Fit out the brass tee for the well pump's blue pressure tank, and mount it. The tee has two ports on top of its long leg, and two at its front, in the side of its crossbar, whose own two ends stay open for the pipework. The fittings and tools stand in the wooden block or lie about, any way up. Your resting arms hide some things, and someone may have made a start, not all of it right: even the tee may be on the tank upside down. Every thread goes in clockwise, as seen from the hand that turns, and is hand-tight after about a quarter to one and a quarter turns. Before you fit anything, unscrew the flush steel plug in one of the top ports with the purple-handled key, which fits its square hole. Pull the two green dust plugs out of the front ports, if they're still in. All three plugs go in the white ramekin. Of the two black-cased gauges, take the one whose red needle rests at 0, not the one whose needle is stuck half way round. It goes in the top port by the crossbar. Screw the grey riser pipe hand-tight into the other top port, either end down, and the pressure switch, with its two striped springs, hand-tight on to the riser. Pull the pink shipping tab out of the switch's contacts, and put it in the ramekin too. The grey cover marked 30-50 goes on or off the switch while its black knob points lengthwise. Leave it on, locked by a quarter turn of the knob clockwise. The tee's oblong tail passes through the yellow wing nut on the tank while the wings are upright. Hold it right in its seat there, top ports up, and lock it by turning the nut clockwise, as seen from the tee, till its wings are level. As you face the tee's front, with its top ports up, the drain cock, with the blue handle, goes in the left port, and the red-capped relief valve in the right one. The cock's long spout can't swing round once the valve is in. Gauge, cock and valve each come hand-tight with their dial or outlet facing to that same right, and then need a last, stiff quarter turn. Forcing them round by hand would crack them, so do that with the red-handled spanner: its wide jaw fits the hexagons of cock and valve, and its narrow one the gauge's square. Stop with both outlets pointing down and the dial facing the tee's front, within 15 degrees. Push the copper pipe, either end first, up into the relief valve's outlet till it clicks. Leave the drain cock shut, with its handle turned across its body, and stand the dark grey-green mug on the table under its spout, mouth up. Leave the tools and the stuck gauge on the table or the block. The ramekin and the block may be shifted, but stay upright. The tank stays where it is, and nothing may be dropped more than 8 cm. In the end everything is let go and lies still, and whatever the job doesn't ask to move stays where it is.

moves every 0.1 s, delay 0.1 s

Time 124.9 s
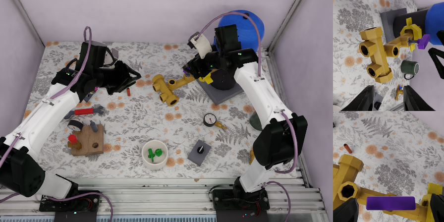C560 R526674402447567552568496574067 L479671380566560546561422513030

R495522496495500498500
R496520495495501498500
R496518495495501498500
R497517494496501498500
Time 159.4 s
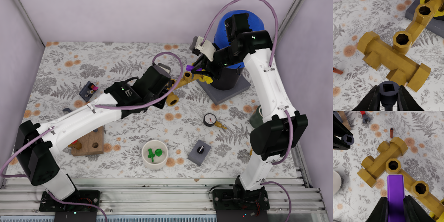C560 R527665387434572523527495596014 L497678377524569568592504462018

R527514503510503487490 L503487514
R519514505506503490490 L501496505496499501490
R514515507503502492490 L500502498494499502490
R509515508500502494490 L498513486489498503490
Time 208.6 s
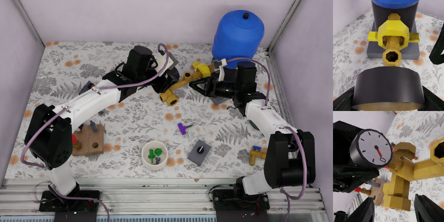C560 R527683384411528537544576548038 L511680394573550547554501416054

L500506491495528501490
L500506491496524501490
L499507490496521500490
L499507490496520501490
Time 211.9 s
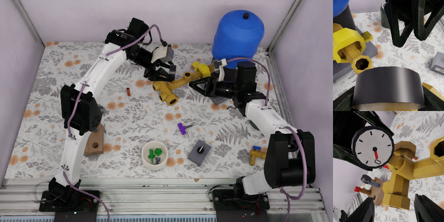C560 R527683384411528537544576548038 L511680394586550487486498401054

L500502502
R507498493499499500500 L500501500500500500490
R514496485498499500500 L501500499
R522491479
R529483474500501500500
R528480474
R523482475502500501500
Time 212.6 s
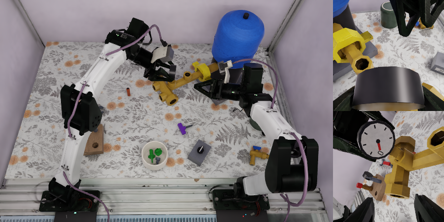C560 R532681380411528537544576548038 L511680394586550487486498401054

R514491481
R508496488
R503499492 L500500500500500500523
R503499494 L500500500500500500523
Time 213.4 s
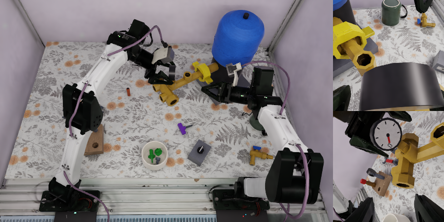C560 R537678375411527536543576549038 L511683395585551487487496401075

R501499498 L499490495
L492489493500502500500
L486488491498502501500
R500502500 L482482497501501500500
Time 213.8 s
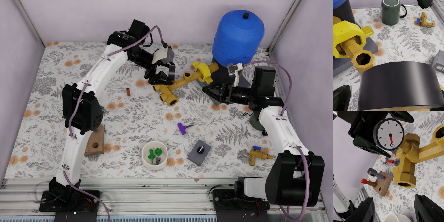C560 R537677374411527537543576549038 L511683394585551486487495401075

L482477505504500498500
R500502500 L482474516507495496500
L484475524508492496500
L491478521506487497500
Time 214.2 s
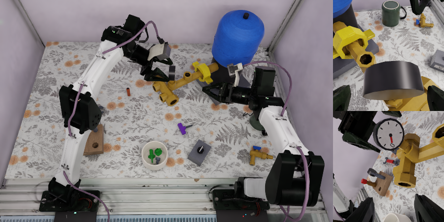C560 R537677374411527537543576549038 L507678396585551489488499401075

R500502500 L497471515506483497500
R500502500 L498470508506477498468
L498467505507473498468
L498467505508469498478
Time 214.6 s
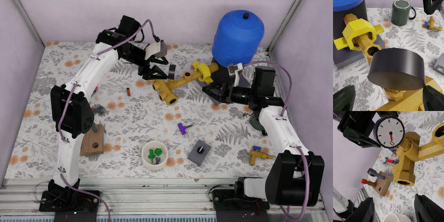C560 R537677374411527537543576549038 L505677395585553498501493400056

L500466512510467497500
L501471511507466497500
L502476508505466498500
L502480506504466498500
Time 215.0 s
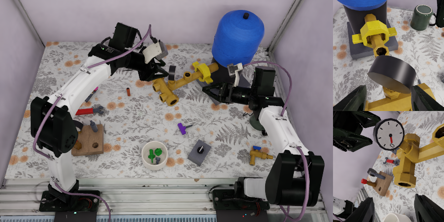C560 R537677374411527537543576549038 L504672393581554522528497404045

L499481506504466498500
L496481506504465497500
L495481507505465497500
L494483506505465497500
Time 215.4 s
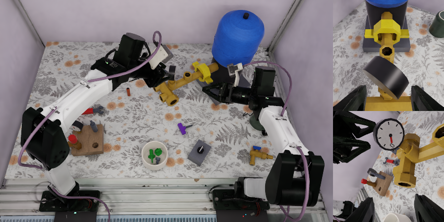C560 R537677374411527537543576549038 L505672390571556543553498415045

L494484506505465497500
L493486504505465497500
L491487504505465497500
L490488503505464497500
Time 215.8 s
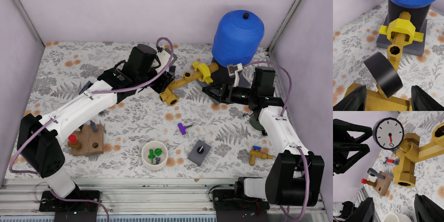C560 R537677374411527536543576549038 L506672387556557560574500432045

L489489502505464497500
L489491500505465498500
L489495499505466498500
L491496500505468499500
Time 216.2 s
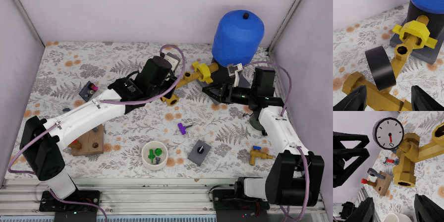C560 R537677374411527536543576549038 L507672384538556574589501454045

L495497503505472499500
L497497506504476499500
L498497506504482499500
L498495506504485499500
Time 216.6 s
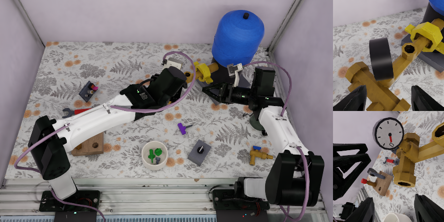C560 R537677374411527536543576549038 L508673382522555581596501473045

L501493504504488499500
L504493504504490499500
L503494504504493500500
L500495505504494501500
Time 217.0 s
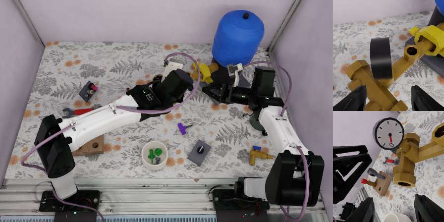C560 R537677374411527536543576549038 L509673381516554582598500480045

L498495506504495501500
L498494506504495501500
L499495506503495501500
L499495506503496500500
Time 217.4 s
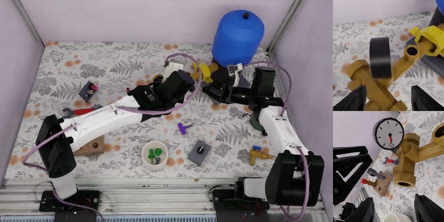C560 R537677374411527537543576549038 L509673381515554583598501482045

L500495505503496500500
L500497503502498500500
L500497502
L501497501
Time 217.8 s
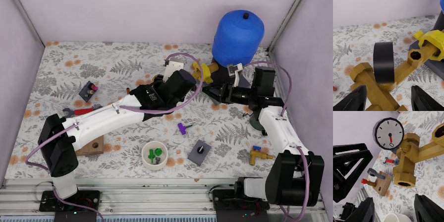C560 R537677374411527537543576549038 L508672383512552585599502485045

L501498500
L501498500
hold
hold
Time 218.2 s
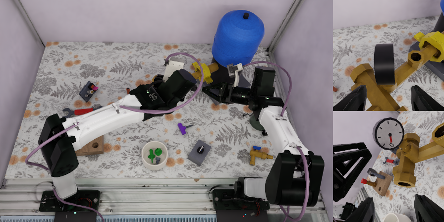C560 R537677374411527537543576549038 L508672383511552585599502485045

L500500503499500497500
L499500505499499494500
L498502508499499494500
L499503509499500494500
L500506511498501495500
L499510513498501497500
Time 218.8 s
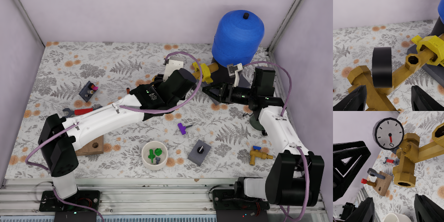C560 R537677374411527537543576549038 L509671384513550585599498486045

L500514515498501498500
L501517515
L502518513497501500500
L501517512497502501500
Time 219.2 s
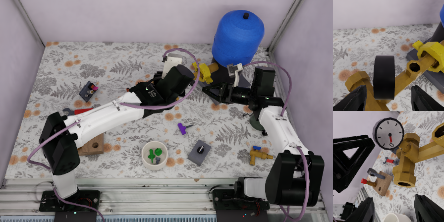C560 R537677374411527536543576549038 L509672387513550586599495487045

L501515511497502501500
L500512511
L500509510
L500508510
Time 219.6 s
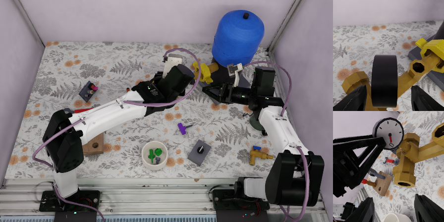C560 R537677374411527536543576549038 L509675390513551585599496488045

L500508510
L500507508
L500506506
L500505504
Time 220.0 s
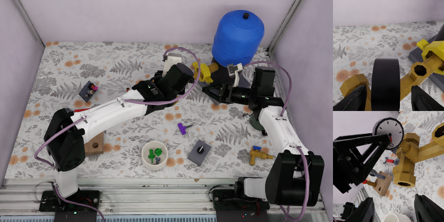C560 R537677374411527536543576549038 L509676391513551585599495488045

L500505504
L500505504
L500505504
L499505503
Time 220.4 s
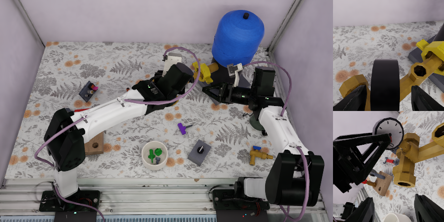C560 R537677374411527536543576549038 L509676392513551585599495487045

L499505502
L500504500499500501460
L500504499499500501460
L500504499499500501471
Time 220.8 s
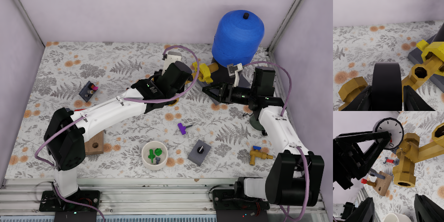C560 R537677374411527536543576549038 L509676393514552584599495486026

L500504499499500501479
L500504499499500500479
L500504499499500500479
L500504499
L501503499
L500503499
L500503499
L500503499
L500503499
L500503499
L500503499
L500503499
L500503499
L500503499
L500503499
L500503499
L506501499500503500490
L511500499501506499490
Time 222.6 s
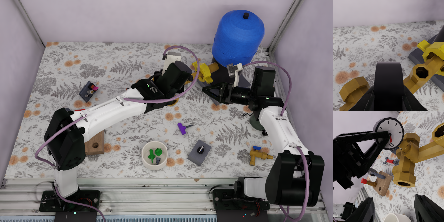C560 R537677374411527536543576549038 L509676393514552584599495486022

L513500499501513499490
L515499499501520499490
L515500497501527499490
L515501495500533499490
L514503494500536500490
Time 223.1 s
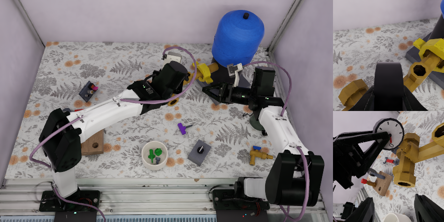C560 R537677374411527536543576549038 L509676393522551583597496476022

L514504492500538501490
L513505491501539502490
L512506489501539502490
L511507488501539502490
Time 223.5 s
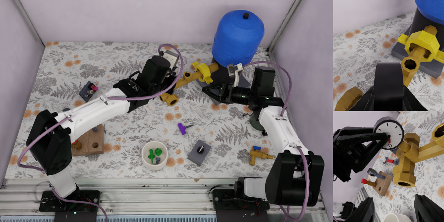C560 R537677374411527536543576549038 L509676393544550574587495451022

L510509487501539503490
L509510486501538503490
L508511484500538503490
L506512484500537504490
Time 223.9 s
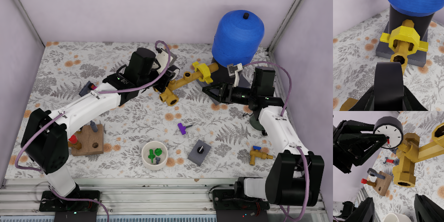C560 R537677374411527536543576549038 L509676393565549559569495428022

L505513483499537504490
L504515482498537505490
L502516481497537505490
L500517480496536506490
